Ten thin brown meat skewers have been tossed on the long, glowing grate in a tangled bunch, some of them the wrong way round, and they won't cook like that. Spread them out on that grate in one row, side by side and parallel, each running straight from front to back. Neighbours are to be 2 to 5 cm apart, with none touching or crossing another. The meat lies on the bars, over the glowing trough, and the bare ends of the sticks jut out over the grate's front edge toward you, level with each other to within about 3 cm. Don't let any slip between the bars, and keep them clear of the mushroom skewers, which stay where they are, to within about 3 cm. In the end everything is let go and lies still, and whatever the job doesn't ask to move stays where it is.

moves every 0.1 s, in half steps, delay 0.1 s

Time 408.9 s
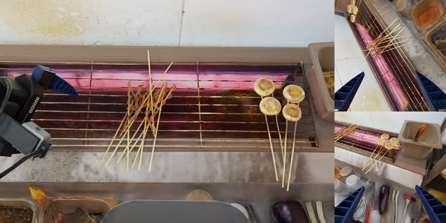C562 R602690312467559573591501541102e604653199 L463685345556580523446556438102e386649279

L589522516518562537500
L580524517518562539500e596472594
L569520515516556537500e588458573
L554516515516548537500
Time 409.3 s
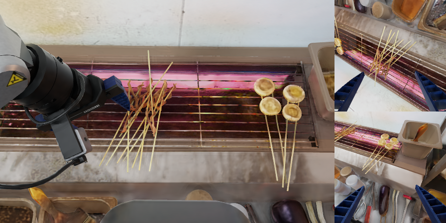C562 R602690312467559573591501541102e604653199 L480691348540591512412542478102e403650301

L529508509511526520500
L510500502503506505500
L498500502
hold
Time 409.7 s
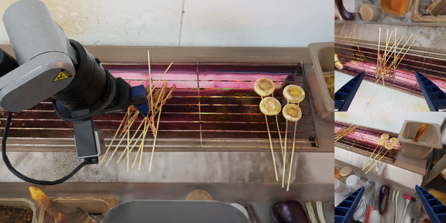C562 R602690312467559573591501541102e604653199 L485692349531594512405531495102e413646308

hold
L509512530505498507460
L521524558510496514460
L535536587515496523460
L539542610520494527460e606478535
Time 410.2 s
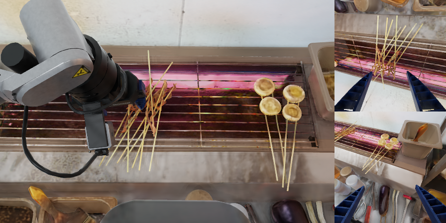C562 R602690312467559573591501541102e604653199 L488696358523596518403525494063e420646311

L544546616522494528460e621478529
L542546620522496530472
L535538599518496525488
L528530577515496519500
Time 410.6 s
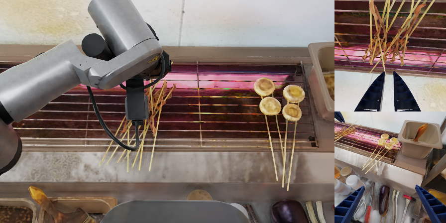C562 R602690312467559573591501541102e604653199 L496705382504594533400506493015e444644316

L516516541509498509500
L505504509
Le506490499
Le506490499
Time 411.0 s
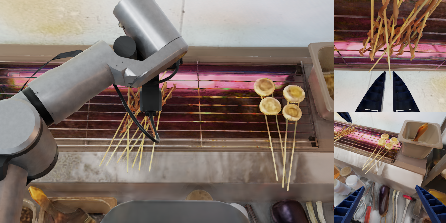C562 R602690312467559573591501541102e604653199 L499708389498593538400500492013e456646316

hold
hold
hold
hold
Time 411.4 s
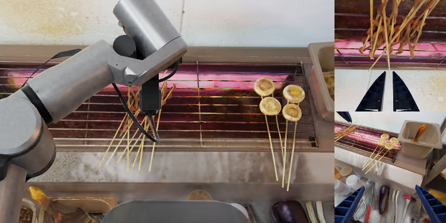C562 R602690312467559573591501541102e604653199 L499708390497592538400500492013e456644316

hold
hold
hold
hold
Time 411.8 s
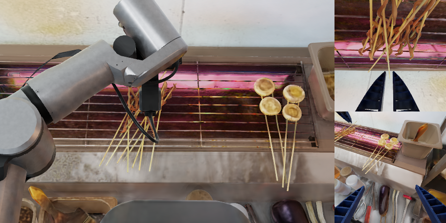C562 R602690312467559573591501541102e604653199 L499708389497593538400500492013e456645316

hold
L502514502
L502530502
L500534500
L498528500
L500518500
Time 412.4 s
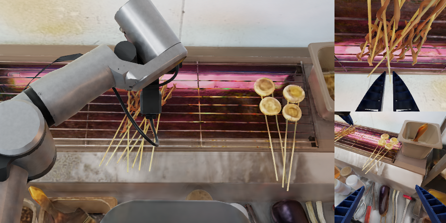C562 R602690312467559573591501541102e604653199 L499712390498592538400500493013e456646316

L498512500e508494499
L498506500498500502486e508490499
L495500503500500502487
L500500500
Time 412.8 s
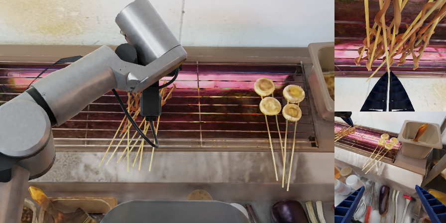C562 R602690312467559573591501541102e604653199 L499714390497593537400500493003e457646316

L500500498
L498488500
L498478500
L500464500
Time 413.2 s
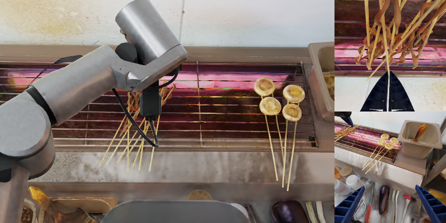C562 R602690312467559573591501541102e604653199 L499713390497593537400500493003e457645316

L502456502
L502470502e507476497
L502490500e505484497
hold
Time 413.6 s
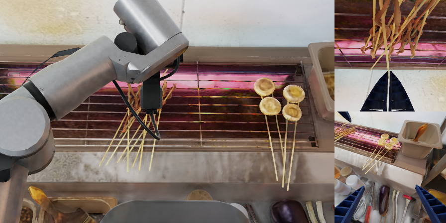C562 R602690312467559573591501541102e604653199 L499707390498593537400500493003e458641315

hold
hold
hold
L482494485493474491498
L462492472487448482498
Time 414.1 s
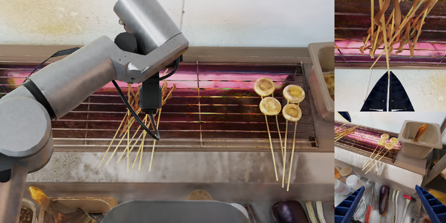C562 R602690312467559573591501541102e604653199 L499707389497593536401501488003e456640315

L443486461484430475498
L435486451483418469498
L427490448480412473498
L425492448479410476498
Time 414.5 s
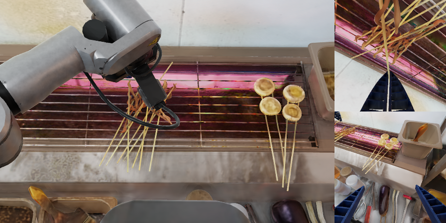C562 R602690312467559573591501541102e604653199 L487704381499597524424515437003e445637315

L430494446479410480498e435474488
L426496446476410484498e440472484
L423496449477410490498
L423498449475408494498
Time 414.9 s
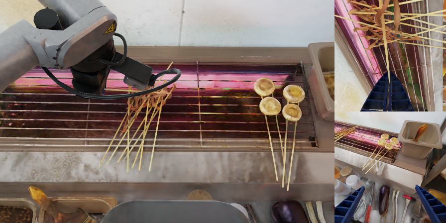C562 R602690312467559573591501541102e604653199 L475703371503599510476510403003e433633313

L427504448474408500498
L425510448475408504498
L425510448476408510498
L423510447475408514498
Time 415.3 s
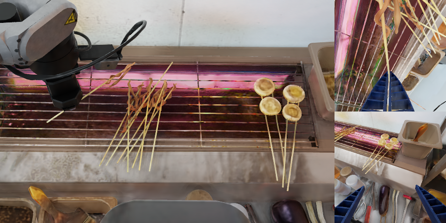C562 R602690312467559573591501541102e604653199 L458704358503600491552491415003e423630309

L423512447477410519498
L421514449478410523498
L425522450478414525498
L429530450478416527498
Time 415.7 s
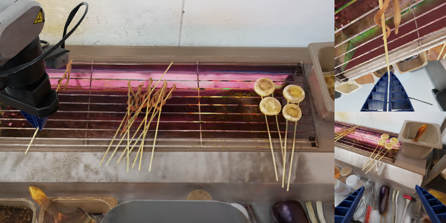C562 R602690312467559573591501541102e604653199 L443707348501597476595491470003e419626306

L456544471485450518498
L480552489495482507498
L497544495
L497530495e483534503
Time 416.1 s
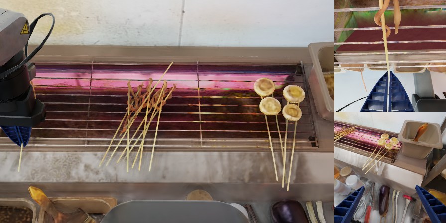C562 R602690312467559573591501541102e604653199 L436715343501595468600500502003e418628307

L498516498498502500514e482532501
L503506496498500498510
L502502500500500498506
hold
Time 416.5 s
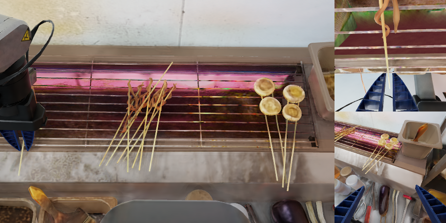C562 R602690312467559573591501541102e604653199 L435718342501595468600500502013e416632307

hold
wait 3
L504472503
L509446506502502500500
L545448534516510503500
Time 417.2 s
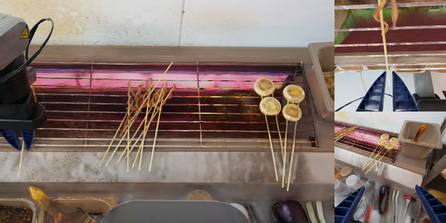C562 R602690312467559573591501541102e604653199 L436715342501595468600499501013e417630307

L578464555526518502500
L603482563529524498500
L607492568531524497500e536514518
L607498566531524495500e533522519
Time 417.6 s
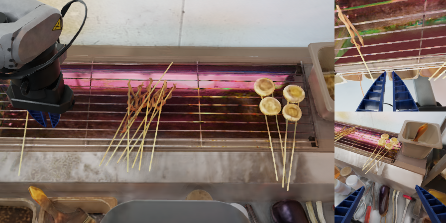C562 R602690312467559573591501541102e604653199 L452709354498599485599501488013e425625308

L614500563528524490500
L609502564528522492500
L607498568530522493500
L607496568530522491500
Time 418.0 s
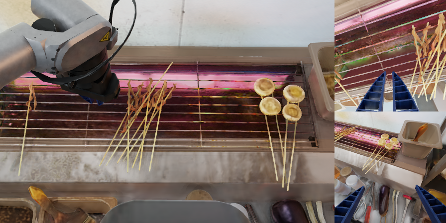C562 R602690312467559573591501541102e604653199 L474709368502600507596500472013e434628312

L609498566530524491500
L607498566528522488500e550534514
L607500566526522488500e551542512
L589502553520518487500
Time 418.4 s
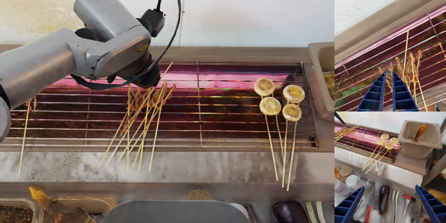C562 R602690312467559573591501541102e604653199 L496708382512595527590501456013e445632314

L571502538516514490500
L533502521509506495500
L511502506
hold
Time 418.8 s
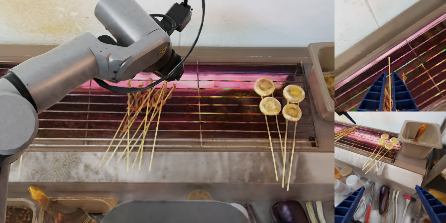C562 R602690312467559573591501541102e604653199 L508708389520592535586500449013e452637315

hold
hold
hold
L500516498
L502530498
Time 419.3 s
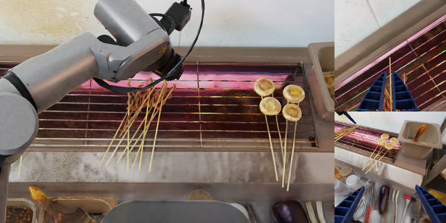C562 R602690312467559573591501541102e604653199 L508708389520591535586500449013e452637315

L500534498
L500526498
L498516500
L498510500
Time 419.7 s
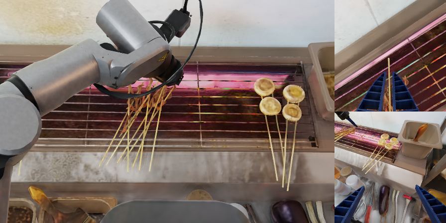C562 R602690312467559573591501541102e604653199 L508714389521591535586500449013e452639316

L500506500500500500487
L500504500500500500487
hold
L498500500
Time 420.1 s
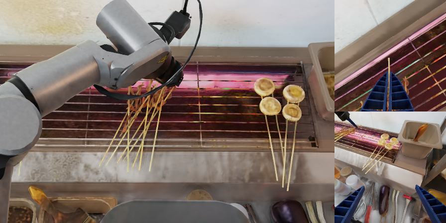C562 R602690312467559573591501541102e604653199 L508715389521591535586500449003e452640316

L498488500
L500476500
L500460500
L502450502
L500466502
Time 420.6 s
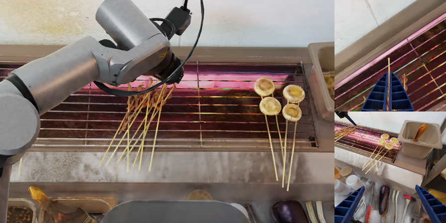C562 R602690312467559573591501541102e604653199 L508710389520592535586500449003e452638315

L502486502
hold
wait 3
L475494480499530508498
L452490460495558517498
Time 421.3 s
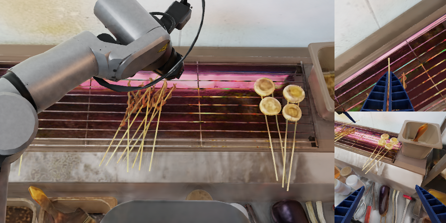C562 R602690312467559573591501541102e604653199 L507707388521592534583501445003e450636315

L424490445493576521498
L415490434492592523498
L407492433493596521498
L410494429491596517498
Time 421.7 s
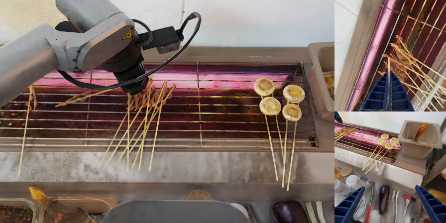C562 R602690312467559573591501541102e604653199 L492705376521596516534509406003e437634314

L408498429488596510498
L408500429487598508498
L408504431485598504498
L412506429484598499498
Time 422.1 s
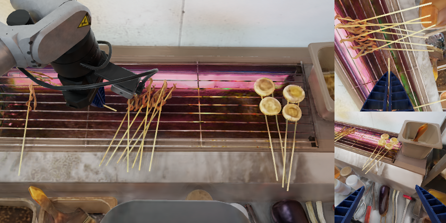C562 R602690312467559573591501541102e604653199 L475704363517599497468503405003e426634312

L410510431483596495498
L404512430483596495498
L401516432481596491498
L401522432478596486498
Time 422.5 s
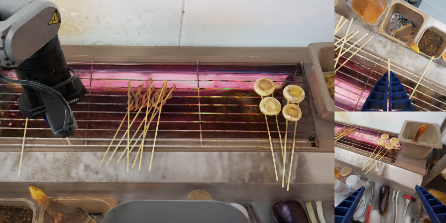C562 R602690312467559573591501541102e604653199 L455707346508596473408497461003e421630308

L430540455483562491498
L459556475490530498498
L486550488496510499498
L497534493
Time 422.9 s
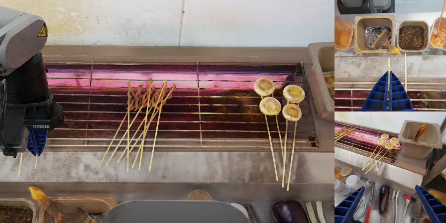C562 R602690312467559573591501541102e604653199 L444714339501593462400500498003e420630308

L498516498500500500514e486524502
L496506497500500500510e486524500
L502502498498500498506
hold
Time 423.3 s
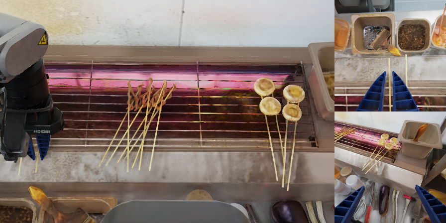C562 R602690312467559573591501541102e604653199 L443717338501593462400501499013e418633308

hold
hold
hold
L506472499502500500500
L512444498506502501500
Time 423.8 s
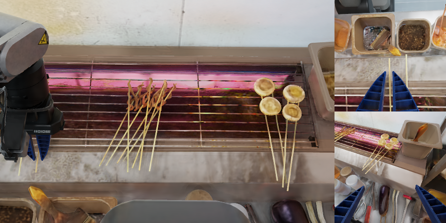C562 R602690312467559573591501541102e604653199 L443717338501592462400501499013e418632308

L559450501524512500500
L604470498538520500500
L629486492543528497500
L629494494543528495500e510490500
